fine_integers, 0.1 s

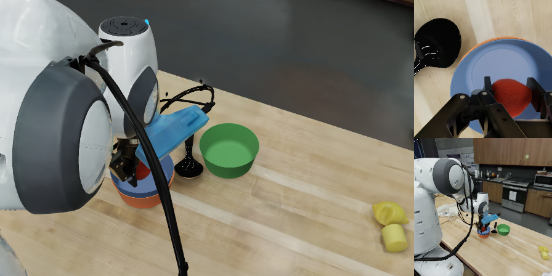R 470 57 56, 0 1 -100, -89 45 0, 46. Camera -141 -240 876, 65 18 -73, 27 -96 0
47009,5652,5555,-16457,26681,105,4601

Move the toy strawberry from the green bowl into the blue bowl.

47351,5487,4072,-16641,26691,41,589
